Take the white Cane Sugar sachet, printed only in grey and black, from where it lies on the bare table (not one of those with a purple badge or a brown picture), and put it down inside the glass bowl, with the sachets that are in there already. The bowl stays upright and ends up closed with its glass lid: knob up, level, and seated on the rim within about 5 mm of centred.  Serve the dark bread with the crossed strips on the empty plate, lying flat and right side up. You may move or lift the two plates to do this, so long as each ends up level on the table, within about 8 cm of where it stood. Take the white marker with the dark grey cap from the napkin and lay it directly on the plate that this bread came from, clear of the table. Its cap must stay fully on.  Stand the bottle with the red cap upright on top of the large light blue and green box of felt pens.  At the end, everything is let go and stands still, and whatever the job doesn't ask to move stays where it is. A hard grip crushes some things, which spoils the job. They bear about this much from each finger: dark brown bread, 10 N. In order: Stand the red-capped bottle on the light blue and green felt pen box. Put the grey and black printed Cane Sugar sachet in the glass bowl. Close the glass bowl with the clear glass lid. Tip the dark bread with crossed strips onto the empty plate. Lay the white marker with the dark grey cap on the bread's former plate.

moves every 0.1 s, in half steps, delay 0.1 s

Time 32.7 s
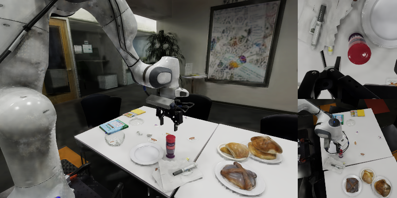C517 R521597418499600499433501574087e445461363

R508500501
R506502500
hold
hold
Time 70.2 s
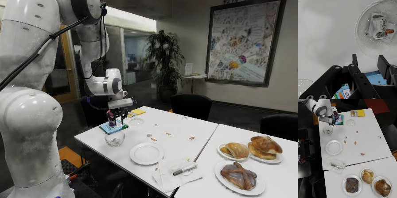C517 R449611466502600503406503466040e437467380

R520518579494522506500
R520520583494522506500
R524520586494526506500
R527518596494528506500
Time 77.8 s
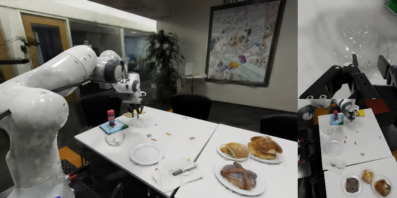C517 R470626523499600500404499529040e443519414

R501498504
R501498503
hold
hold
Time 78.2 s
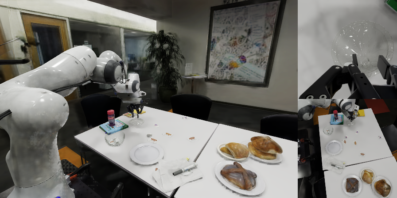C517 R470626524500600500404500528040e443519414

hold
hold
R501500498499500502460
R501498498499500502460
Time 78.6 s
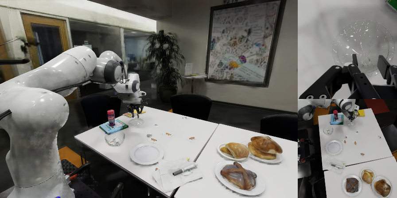C517 R470626524500600500404500528038e443519414

R501498498499500502463
R499498497499500502474
R499500497499500502484
R499500497499500502485
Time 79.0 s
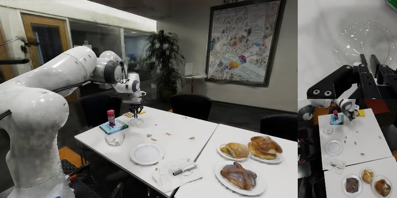C517 R470626525500600500404500528014e443519414

R499500497499500502485
R499500497499500502486
hold
R497500497
R497500497
R496500499
R496500499
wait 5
R500476500
R501452498
R499410491
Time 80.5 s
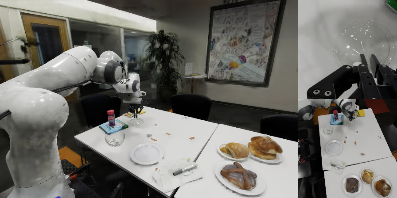C517 R470626524499600500404500528014e443519414

R496368486
R486376455500504500490
R475400424498506499490
R466434395498508499490
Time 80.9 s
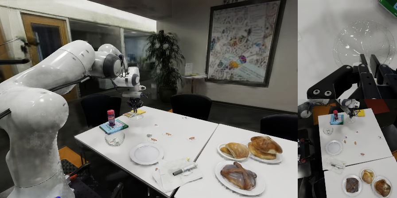C517 R470613524500600501404500527014e443511412

R470460407498510499490
R468474402502512501490
R467480398504514499490
R465480391504514499490
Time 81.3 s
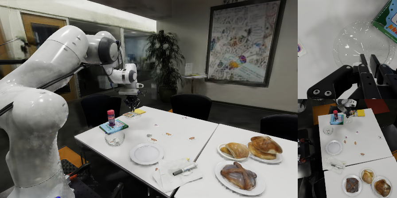C517 R466608513500600498404501528014e442496406

R471478406504514499490
R470474403504514499490
R468472402506516500490
R466474395506516500490
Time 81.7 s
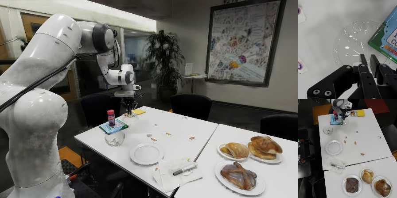C517 R461609501500600497405501531014e440486400

R473474411508514501490
R474472409508514501490
R473472406509516499490
R469472399509516499490
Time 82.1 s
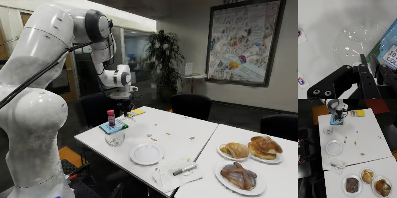C517 R457608489499600496406501533014e438478393

R474472415509516499490
R473472413509516499490
R473472411509516499490
R470472403509516499490
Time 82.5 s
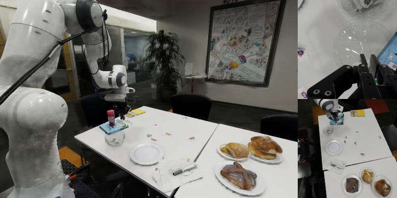C517 R452608477500600496407501536014e435471387

R475472418509516499490
R478472421509516499490
R481470430509516499490
R484472435509514499490
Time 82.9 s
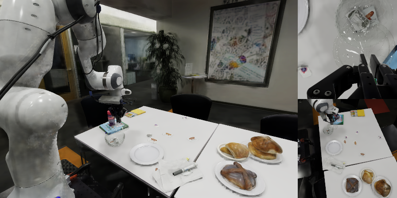C517 R448607466500600496408501539014e432466380

R485474444509514499490
R488474454509514499490
R492476468509512499490
R496476475511512499490
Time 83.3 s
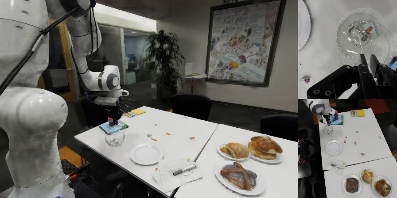C517 R445607458499600495409501541014e430462375

R496478480511512499490
R498478480511512499490
R498478480509512499490
R498478480510512497490
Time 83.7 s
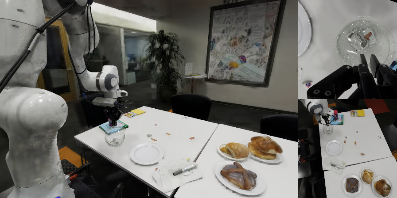C517 R444606454499600496409501542014e429461373

R498478482510512497490
R499478489511510498490
R502478494509510499490
R504480499509510499490
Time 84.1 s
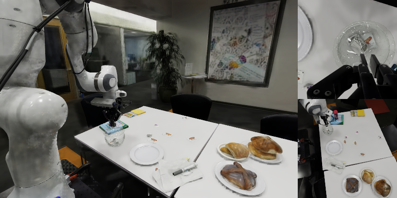C517 R443606452499600496409501542014e428460371

R506480502509510499490
R506480502509510499490
R506480502509510499490
R504482501509508499490
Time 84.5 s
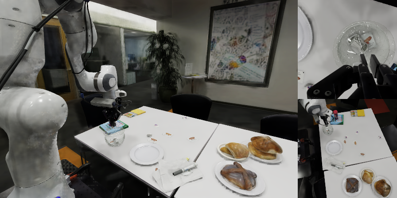C517 R443606452499600497410501544014e428460370

R503486499507506498490
R501492498
hold
hold
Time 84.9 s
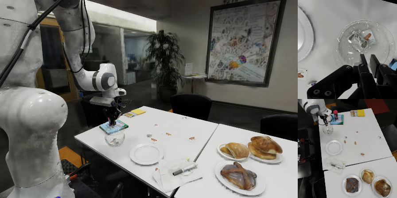C517 R443603452500600500411500546014e427458367

R499504502
R501504504
R501504504
R501504504
R501504504
R501504504
R501504504
R501504504
R501504504
R501504504
R501502504
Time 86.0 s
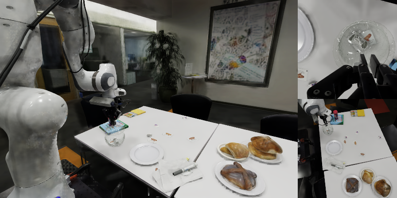C517 R443604451500600500412500547014e427458367

hold
hold
hold
hold
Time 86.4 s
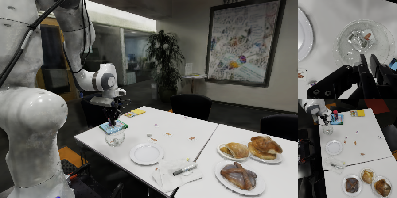C517 R443604452500600501412500547014e427459368

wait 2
R499516497
R497528497
R496534499
R496538499
R498534499
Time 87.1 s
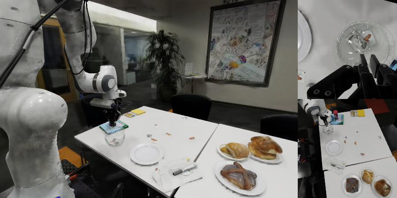C517 R443607452499600500412499547014e428460370

R500528500
R502522501
R502518501
R504516501
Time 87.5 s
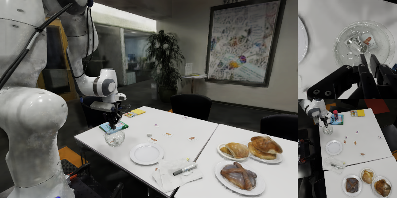C517 R442611452499600500411499546014e429461373

R504516501
R504516501
R504512501
R502512501
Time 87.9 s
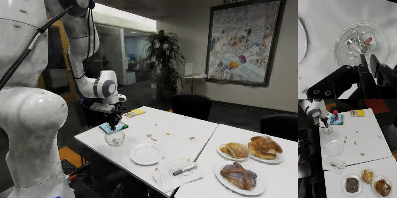C517 R442612452499600500411499546014e430462374

R503512499
R503510499
R503510499
R503510499
R503510499
R499506497
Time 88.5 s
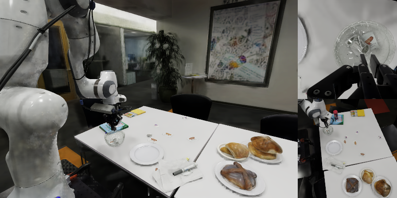C517 R443613452500600501411500546014e430462375

R499506497
R499506497
R499506497497500501526
R499506497497500501526
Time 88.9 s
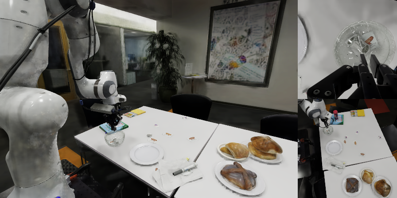C517 R443613452500600501411500546014e430462375

R499506497497500501525
R499502497498500499516
R500498500500500500506
R502494501
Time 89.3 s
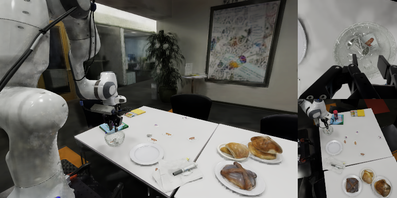C517 R443615452500600500411500546040e430463376

R502494501
R501494498
R501496496
R501496496
R501496496
R501496496
R501468496
R502440494
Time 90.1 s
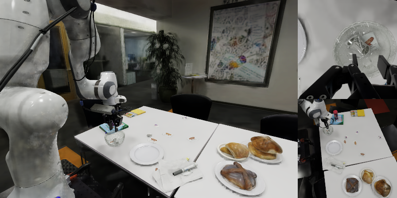C517 R443614452500600500411500546040e430463375

R525438475504510501476
R545444454507520504476
R558458435509524505479
R566476423509526505489
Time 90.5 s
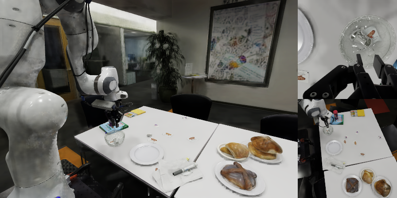C517 R447607452500600503415498552021e429460370

R568488424513526505500
R569496426515528505500
R548500445511520504500
R550500445512520502500
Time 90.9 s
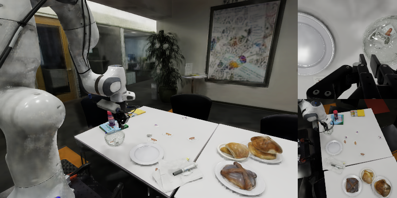C517 R458605442498600508424493564016e429457363

R554498447514522503500
R565498440516526503500
R551498450512518502500
R555498449511518499500
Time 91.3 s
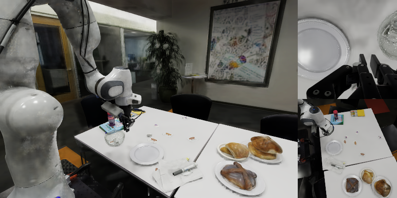C517 R466606435498599515433488573016e429456360

R558498448513520500500
R567498440515526501500
R553498450511518499500
R557498450511520499500
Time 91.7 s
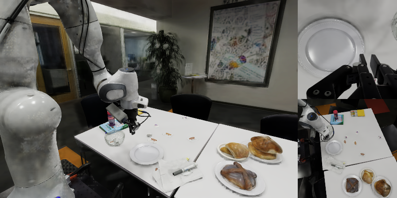C517 R475606428499598521442482580016e430456358

R560498448513522500500
R569498441515526501500
R554498453510518501500
R558498454510518501500
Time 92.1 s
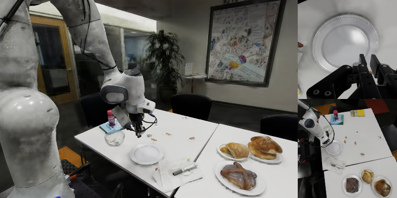C517 R484606420500597526453477585016e432456357

R562498455512522502500
R569498452516526503500
R555498464512518502500
R558500465513518505500
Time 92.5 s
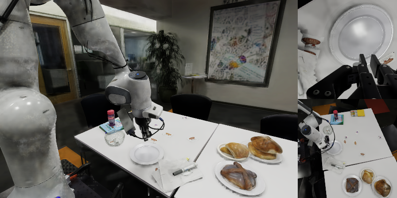C517 R493606412504595530464473589016e434456356

R561502464515522505500
R572506457517526506500
R558508467513518505500
R561510464513518505500
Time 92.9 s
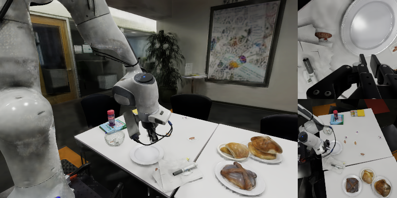C517 R502605405507593535476467591016e436456354

R565512463513522505500
R574512456516526503500
R560512466512520502500
R563512462512520502500
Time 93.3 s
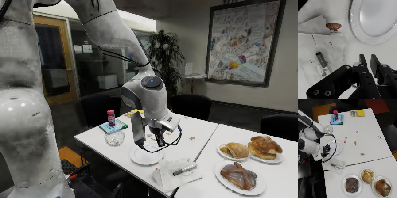C517 R510605398510591540487461591016e439457353

R568512462514522503500
R577512454516526503500
R563512464512520502500
R566514461512520502500
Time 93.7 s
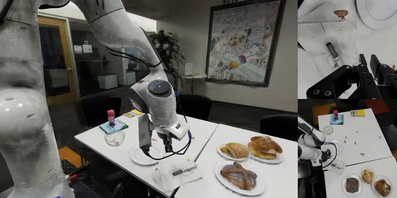C517 R519605391514589544499456590016e443458352

R569514460514522503500
R579514453516526503500
R563514462512520502500
R567514457512522502500
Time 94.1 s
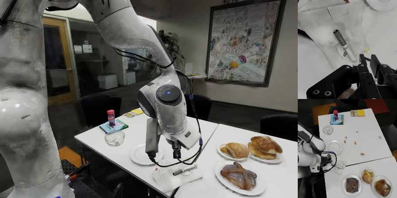C517 R528606385518587547511451587016e447459351

R571514459512524502500
R580514451514528503500
R565514463512522502500
R567518459513524505500
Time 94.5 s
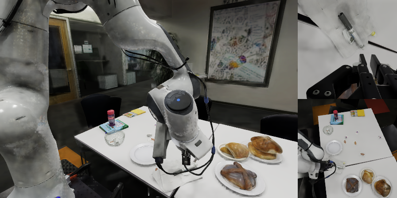C517 R537606378523584549521447582016e452461351

R571520459513526505500
R582522452516530503500
R565522463514524503500
R569530460515522501500
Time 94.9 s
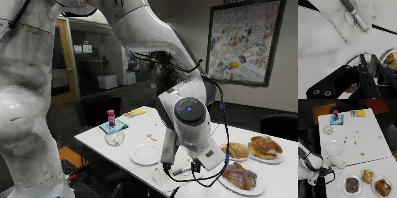C517 R546606371528582551531442576016e457464350

R571536459515524501500
R582542452515526499500
R565538463513520498500
R565546463511518498500
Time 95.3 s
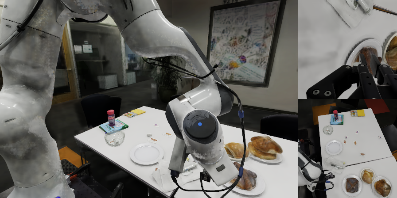C517 R555609364534578553539438567016e463467349

R562548468512516496500
R560548467511514493500
R555548470511512493500
R548544472509510492500
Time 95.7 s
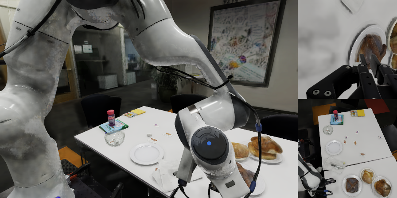C517 R562613360539575554544434560016e470472349

R536534481506506494500
R530530485504504495500
R527526488504504495500
R527524490504504495500
